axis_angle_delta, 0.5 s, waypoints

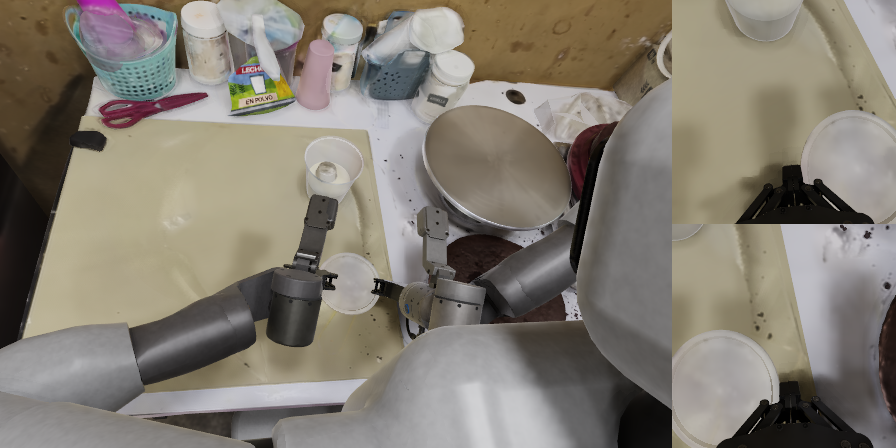R 302 -40 31, 51 1 -86, -16 -98 -10, 0. L 333 89 31, 55 -26 -80, -30 -95 10, 0. Camera 19 206 725, 50 -20 -84, -10 -98 18

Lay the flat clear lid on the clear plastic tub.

right position: 1.6 0.4 2.1; rotation: 0.59 -0.63 0.51 0.7
left position: 1.2 -0.2 2.1; rotation: -0.50 0.62 0.60 0.9
